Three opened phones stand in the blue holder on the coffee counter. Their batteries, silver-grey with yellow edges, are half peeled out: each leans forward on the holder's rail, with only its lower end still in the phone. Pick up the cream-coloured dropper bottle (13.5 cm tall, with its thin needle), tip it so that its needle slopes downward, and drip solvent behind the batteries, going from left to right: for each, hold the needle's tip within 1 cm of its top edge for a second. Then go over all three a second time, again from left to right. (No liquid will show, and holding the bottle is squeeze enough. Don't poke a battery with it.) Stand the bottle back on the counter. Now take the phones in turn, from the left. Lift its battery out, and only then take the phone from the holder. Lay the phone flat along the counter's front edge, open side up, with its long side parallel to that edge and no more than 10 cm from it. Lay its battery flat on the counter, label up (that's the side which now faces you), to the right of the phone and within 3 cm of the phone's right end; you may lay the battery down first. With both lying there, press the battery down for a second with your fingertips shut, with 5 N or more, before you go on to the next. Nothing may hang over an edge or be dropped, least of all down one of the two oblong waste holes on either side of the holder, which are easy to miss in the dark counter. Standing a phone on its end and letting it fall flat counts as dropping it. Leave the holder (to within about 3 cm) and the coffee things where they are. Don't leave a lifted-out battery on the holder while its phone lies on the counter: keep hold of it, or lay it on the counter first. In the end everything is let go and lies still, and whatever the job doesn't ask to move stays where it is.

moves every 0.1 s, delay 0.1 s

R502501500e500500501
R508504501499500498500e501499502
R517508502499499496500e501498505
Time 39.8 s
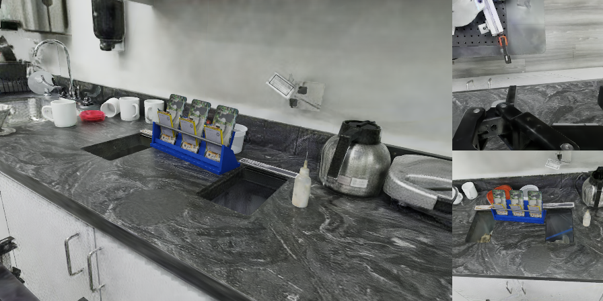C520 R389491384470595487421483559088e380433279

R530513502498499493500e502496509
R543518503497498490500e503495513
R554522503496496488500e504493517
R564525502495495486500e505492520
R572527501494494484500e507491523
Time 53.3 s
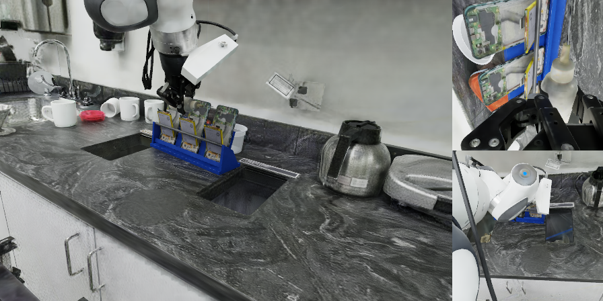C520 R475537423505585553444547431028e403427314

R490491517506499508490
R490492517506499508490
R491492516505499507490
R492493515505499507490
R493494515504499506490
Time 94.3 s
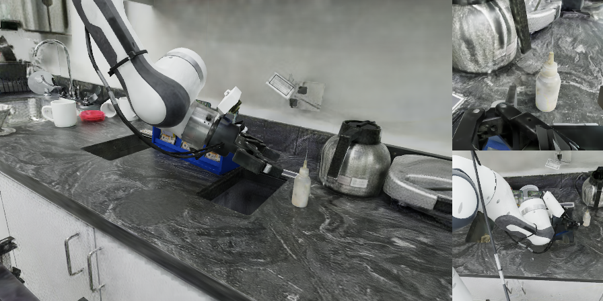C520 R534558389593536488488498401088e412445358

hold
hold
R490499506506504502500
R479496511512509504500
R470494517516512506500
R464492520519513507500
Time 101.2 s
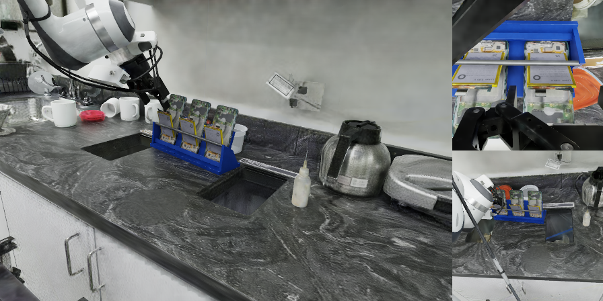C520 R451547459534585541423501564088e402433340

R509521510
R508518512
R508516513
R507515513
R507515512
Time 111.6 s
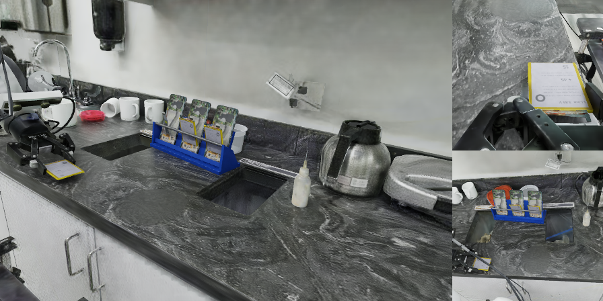C520 R404574404574544448444497417063e377453365

R507505508502497497490
R507507508502497497490
R507505508502497497490
R507503509503497497490
R507501509503497497490
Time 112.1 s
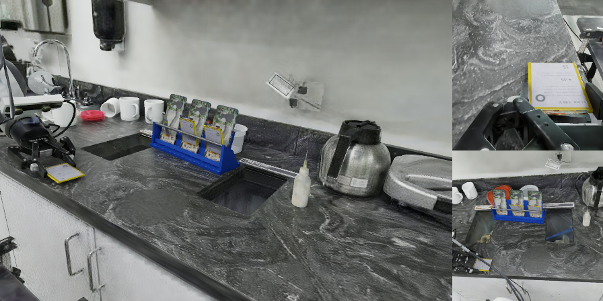C520 R404577404574543448444496417063e377455367

R507500509503497497490
R507500509503497497490
R507500508503497497490
R505500506503498498490
R504501504503499498490
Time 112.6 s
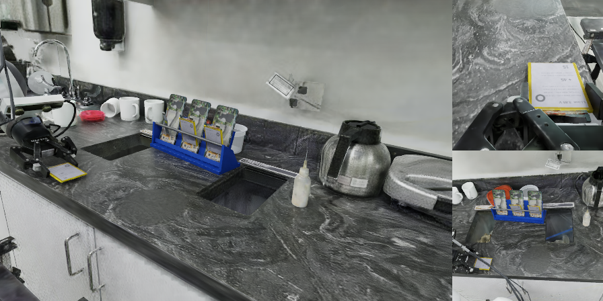C520 R405576405575542449445497416063e377455367

R502501503
R501502501
hold
hold
hold
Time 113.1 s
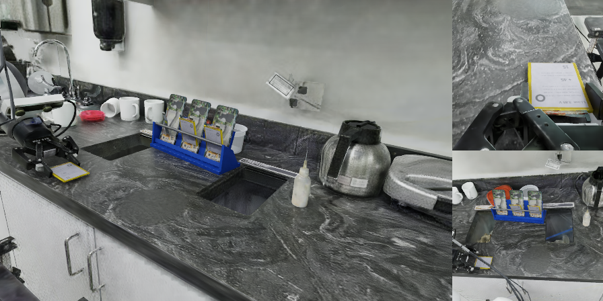C520 R405577406576542451446500416063e377455367

R500499499500500500524
R500499499500500500524
R500499499500500500524
R500499499499500500519
R500498499499500500510
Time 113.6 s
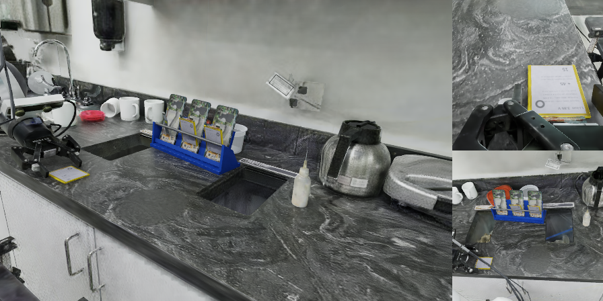C520 R405577406576542451446500416082e376455367

R500497499
R492476504
R484455509
R476436513
R471425515
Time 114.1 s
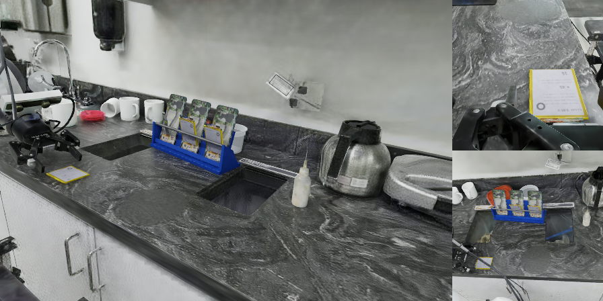C520 R404572408577541451446501416088e376454366

R477443509499500503500
R485465502498501503500
R492485496497502503500
R496495493496502503500
R497498493496502503500
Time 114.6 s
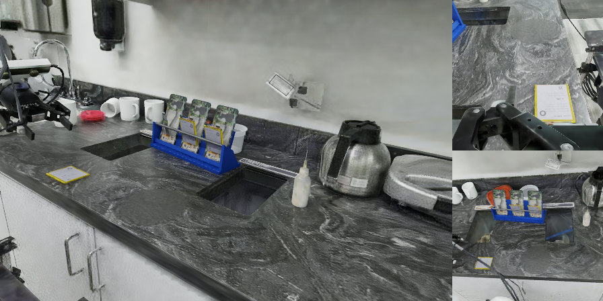C520 R398556413578542454448504415088e376449360

R497498493496502503500
R497498494497502502500
R498498496
R498498499
R499498501
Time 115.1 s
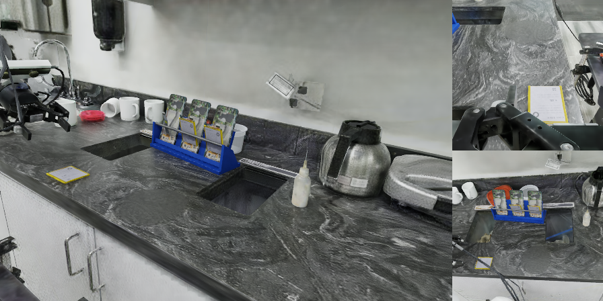C520 R398556411577542451446500416088e376449361

R499498501
hold
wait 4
R502500501502500500500e501499499
R505503506505501500500e503498499
R511506513511503500500e507496498
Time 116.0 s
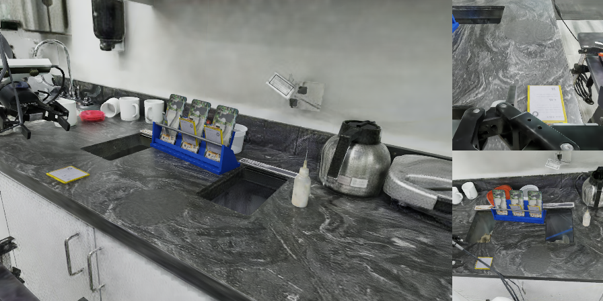C520 R397555411576542451446499416088e377449361

R519511522519506500500e511494498
R527515532527508500500e515492496
R534516539534510500500e519489494
R541515544539511500500e522487491
R545513547543513500500e524485488
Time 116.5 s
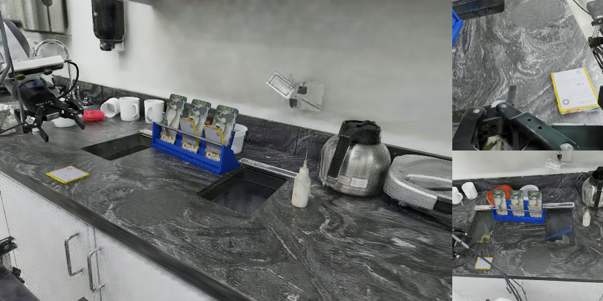C520 R404559421570556456437519425088e382447360

R548509548546516500500e525483485
R549505549548518501500e526483483
R550500548549520502500e526482481
R550495546549522504500e526482478
R549489543549523506500e525482476
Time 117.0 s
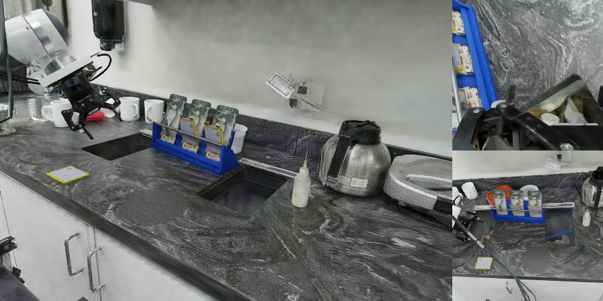C520 R422561441561577479422552465088e391442356

R547484539549523508500e523483475
R544479533547523509500e522483473
R540476526545523511500e520484473
R535473520542522513500e518485473
R531472515539521514500e515487474
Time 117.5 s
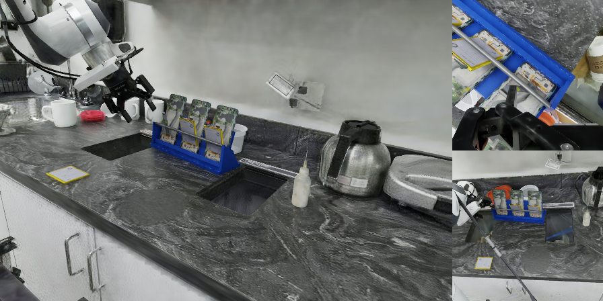C520 R442553458550586513415546524088e400437349

R526472510535519514500e513488475
R521473505531516513500e511490477
R516476501526513513500e509491479
R511481498521511511500e506493482
R506486496516508509500e504494486
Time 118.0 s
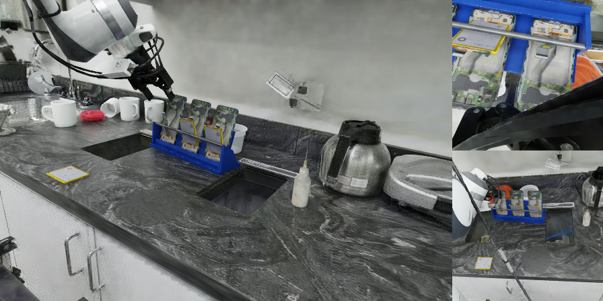C520 R454541464542582539420513558088e405434341

R501493495511505506500e502496490
R497500494506502504500e501497493
R495504494503500502500
R495506494
R495506495
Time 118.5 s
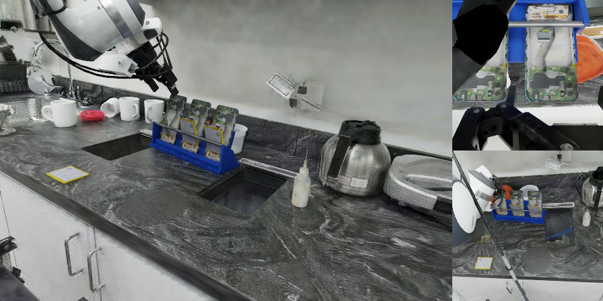C520 R456537465539580546424500565088e407433338

R495505495
R497504495
R498502496
R500501498
hold
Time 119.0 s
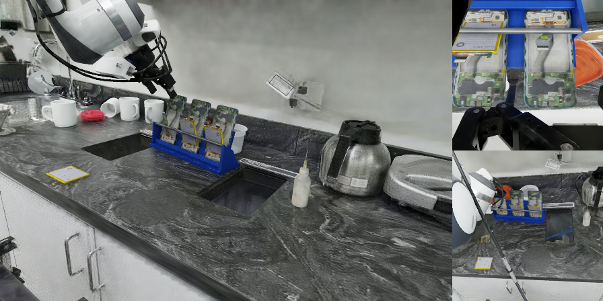C520 R455538463538580547423500564088e407433338

hold
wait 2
R504510507
R508518511
R511525515
R510523516
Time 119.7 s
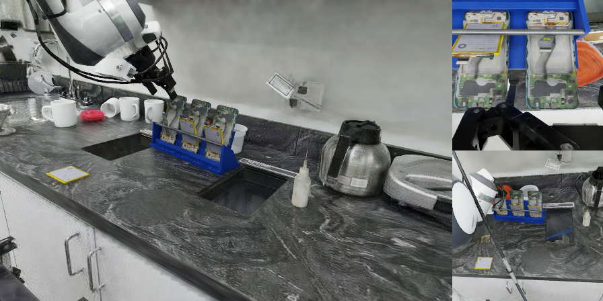C520 R456540463538580547423500564088e407433339

R511522519
R510519520
R510517520
R509516518
R509515517
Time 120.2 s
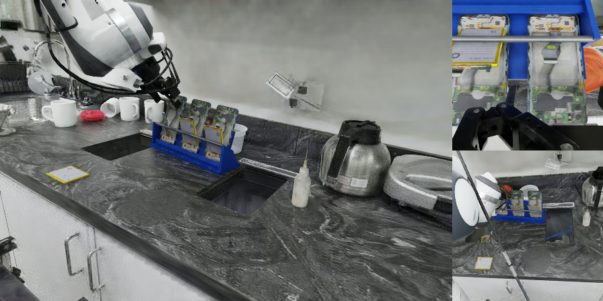C520 R458546465538580546423500564088e408436344

R508514517
R508513516
R508513516
R507512515
R506510513
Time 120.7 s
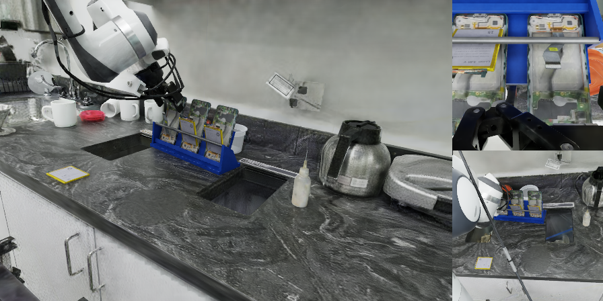C520 R460549467538580546423500564088e409438348

R505508512
R504506511
R504505510
R504505510
R503505509
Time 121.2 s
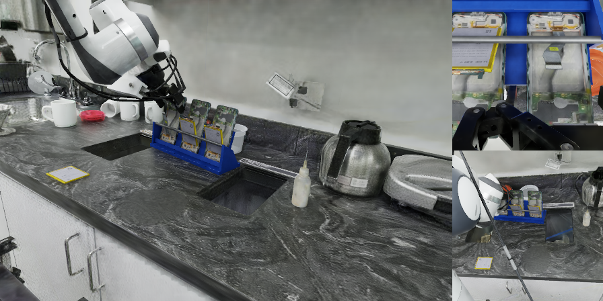C520 R460550468538580546423500564088e409439349

R502505506
R501503504
hold
hold
R500498498
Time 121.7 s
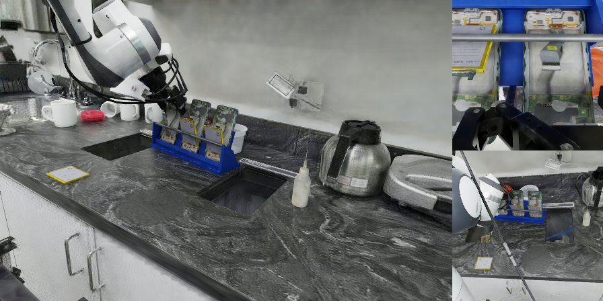C520 R461552471539580547423500564088e410440352

R500498498
R500499498
R499499498
R499499498
R499499498
R499499498
R499499498
R499499498500500500460
R499499498500500500460
R499499498500500500460
R500499498499500500460
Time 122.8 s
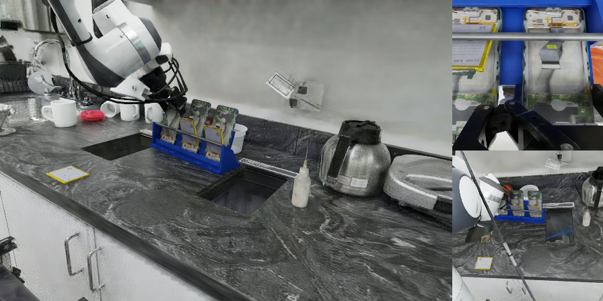C520 R461551471539579547423500564075e410440352

R500499498499500500460
R500499498499500500460
R500499498
R500499498
R500499498
hold
R499492498500500499490
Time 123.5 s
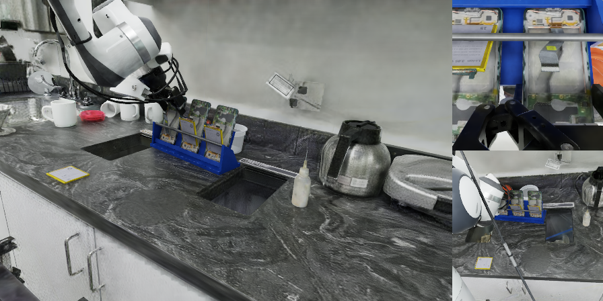C520 R461551470539580547423500564075e410440351

R499485498
R499471498503500498490
R498460498504500497490
R499452497505500496490
R498449497504500495490
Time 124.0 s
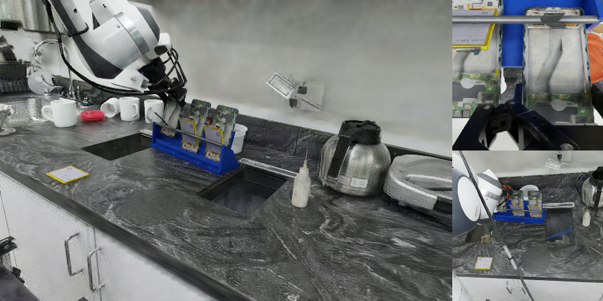C520 R461543471540577549423499564075e409437347

R498464497503500495490
R498480497501500497490
R498494497
hold
R500503500
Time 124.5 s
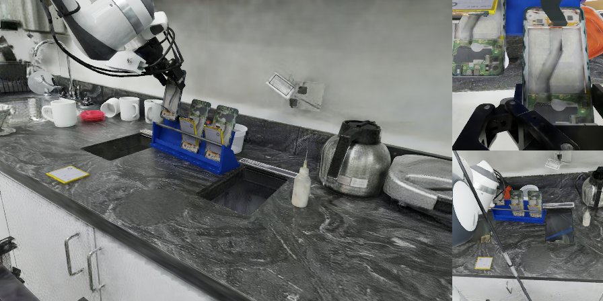C520 R461532470542575552423499564075e407434340

R500501501
R500500502
R501500502
R501500502
R502500502
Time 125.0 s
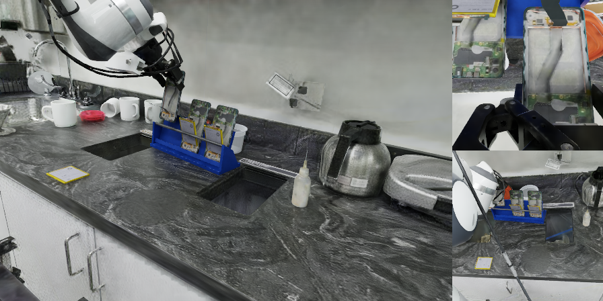C520 R460532469542575551423500563075e407434340

R501500502
R501500503
R500500503
R500500503
R501500503
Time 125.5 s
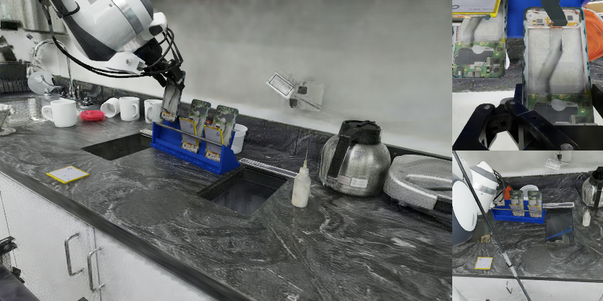C520 R461532469543575551423500564075e407434340

R501500502
R501500502
R501501502
R501501501
R500502501
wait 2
